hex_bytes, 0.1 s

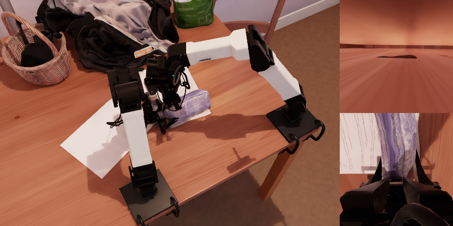R -12 1059 753, -13 99 -7, 35 -2 -94, 22. L 16 1119 756, 90 27 34, -36 1 93, 55. Camera 1146, 0 83 56, 100 0 0

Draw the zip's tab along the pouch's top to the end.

7FD8018048087FC7FFC9F8068038017ED8107F9D72
